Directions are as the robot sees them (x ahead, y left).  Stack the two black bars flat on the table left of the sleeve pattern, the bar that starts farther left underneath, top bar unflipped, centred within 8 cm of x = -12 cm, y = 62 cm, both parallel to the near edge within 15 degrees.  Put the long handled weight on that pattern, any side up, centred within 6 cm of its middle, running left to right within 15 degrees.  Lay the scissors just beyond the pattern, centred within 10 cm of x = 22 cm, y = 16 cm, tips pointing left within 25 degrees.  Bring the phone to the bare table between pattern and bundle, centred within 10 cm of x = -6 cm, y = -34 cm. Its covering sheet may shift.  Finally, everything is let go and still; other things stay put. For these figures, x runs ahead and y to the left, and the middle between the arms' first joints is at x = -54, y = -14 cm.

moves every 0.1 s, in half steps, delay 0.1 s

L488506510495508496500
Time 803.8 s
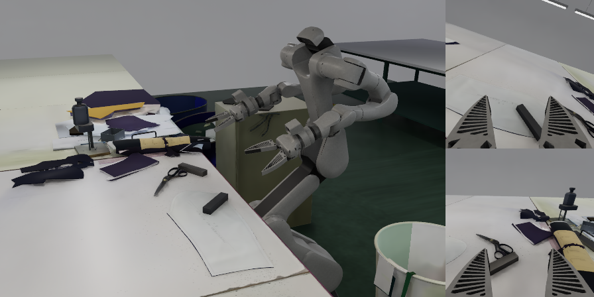C520 R484659765412538470468499595119e643614798 L524654639412534467456471585118e675616709

L475512521492518493500
L466518528490528488500e502550401
L462518529491534484500e492564376
L459518532490542481496
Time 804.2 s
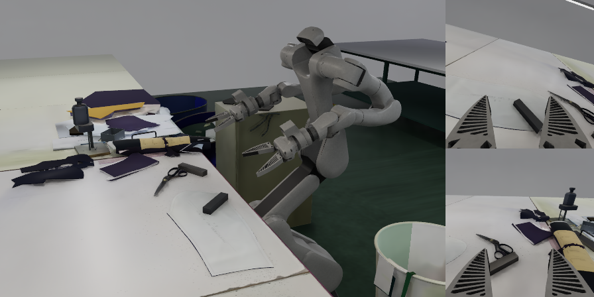C520 R484659765412538470468499595119e643614798 L521657643411538474464477590118e676621701

L456514533491544484496
L456514528489544483494
L458518523488544481500
L461516520488544481495
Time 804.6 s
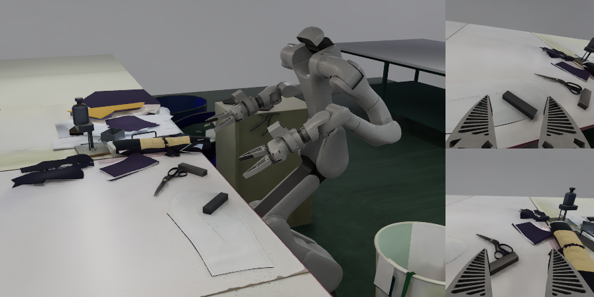C520 R484659765412538470468499595119e643614798 L514663649413550498489486598113e667635674

L462516516485544482500e423478331
L465518513483542483500e426448337
L469522508482542480500
L471522509482542480495
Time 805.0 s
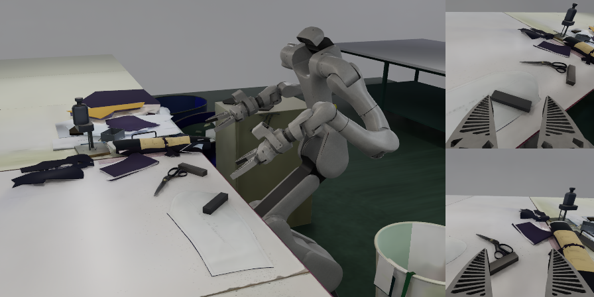C520 R484659765412538470468499595119e643614798 L508668655423561518518493598108e652633641

L471518504481542482495
L471514502482540485494e412388398
L472510496480538486500e410380414
L472510490479534488500
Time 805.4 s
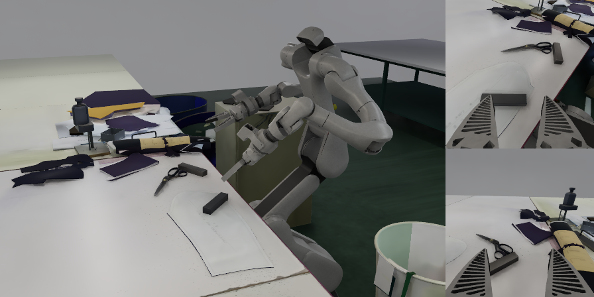C520 R484659765412538470468499595119e643614798 L504675661443575533549499587101e632614616

L471500487480532491500
L468496484479530492500
L462490482479530494500
L457484484478532496493
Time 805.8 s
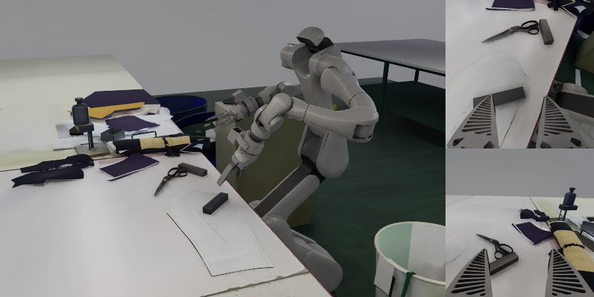C520 R484659765412538470468499595119e643614798 L504683662462585536569501572100e614598608

L454482487479532499493
L454484492477534498494
L461492496476538496500
L458492499476540496500
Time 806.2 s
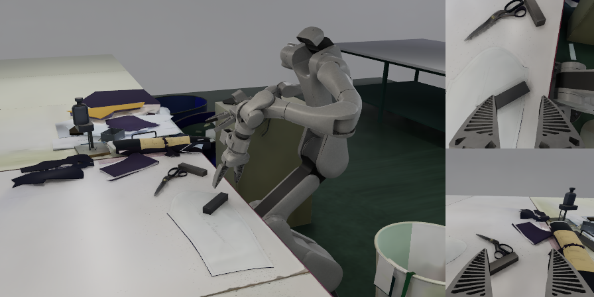C520 R484659765412538470468499595119e643614798 L501686660476593529585505553092e596593606

L460496498476540496500
L464498500474540497494e414458515
L468502499471540498494e416452520
L460492492470542502494
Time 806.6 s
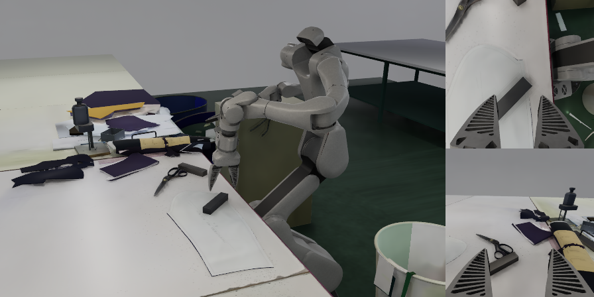C520 R484659765412538470468499595119e643614798 L498691660490598517597506525086e578589609

L468498495470542500500
L476500496470542502495
L473492492469542504500
L477498494466544505495e445450535
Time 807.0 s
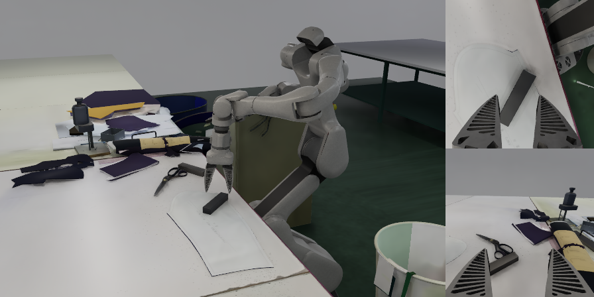C520 R484659765412538470468499595119e643614798 L496694657493600498600506495080e565581614

L475502493466544507500
L474502495469540508500
L489508494472536507500
L500508489475528504500e467468531
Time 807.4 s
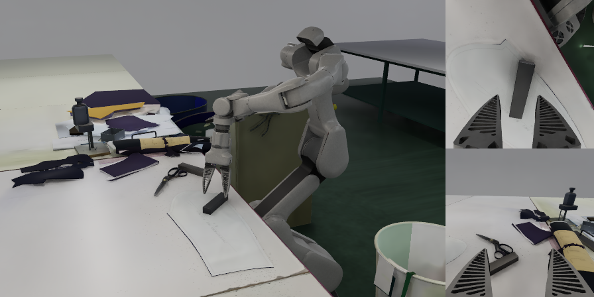C520 R484659765412538470468499595119e643614798 L493696653486596477594505466076e555575621

L504506489478522503500e466462534
L489490496488512504500
L486490503497506503500
L493496502
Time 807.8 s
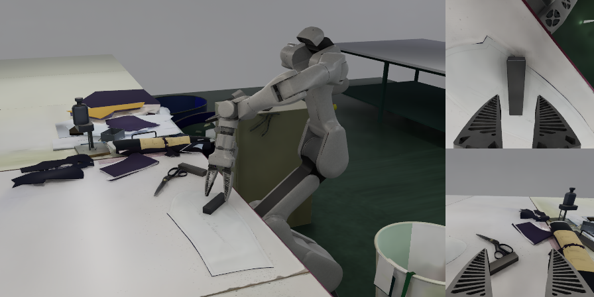C520 R484659765412538470468499595119e643614798 L494698651483593468589501454076e550571626

L496498501
L496498501
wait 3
L497510501
L496520501
L500526500
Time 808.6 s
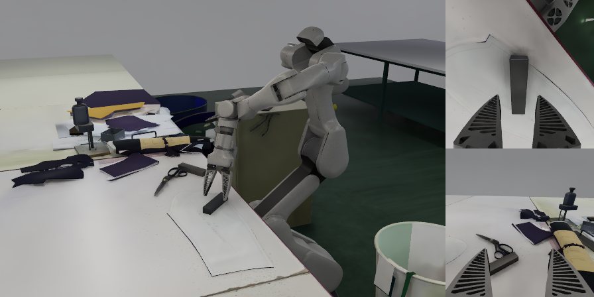C520 R484659765412538470468499595119e643614798 L493698651481593468588501453076e550571626

L502524501e482486521
L504524501e480478525
L491510501
L496508501
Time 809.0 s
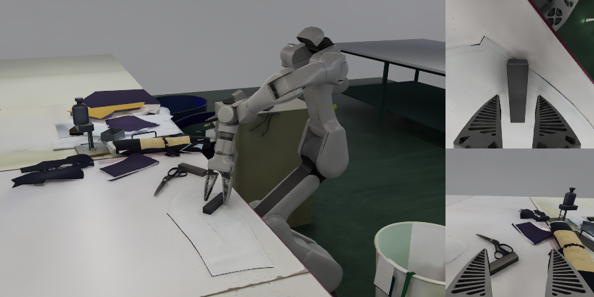C520 R484659765412538470468499595119e643614798 L493703651481593468588501453076e547570629

L504510501
L506508502e490484516
L504506499e491484514
L494494500
